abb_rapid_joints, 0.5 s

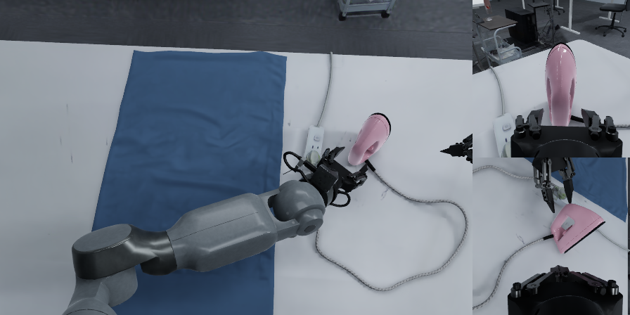R joints 42 23 -104 71 24 32 -42, 554 -380 167, 29 48 -83, 86 26 45, 0. L joints 18 -79 48 -77 -58 22 -30, 561 -203 92, 67 -52 -53, -61 -79 1, 64. Camera 107 45 1066, 41 3 -91, 6 -100 0
T_ROB_R: MoveAbsJ [42.0,22.9,-103.7,71.3,23.8,32.0,-42.2], vmax, fine, tool0;
T_ROB_R: g_MoveTo 0.0;
T_ROB_L: MoveAbsJ [18.3,-79.4,48.0,-77.0,-57.6,21.8,-29.9], vmax, fine, tool0;
T_ROB_L: g_MoveTo 63.6;

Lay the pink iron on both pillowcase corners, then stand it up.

T_ROB_L: MoveAbsJ [15.9,-82.7,50.6,-69.4,-58.2,18.8,-27.2], vmax, fine, tool0;
T_ROB_L: g_MoveTo 62.5;
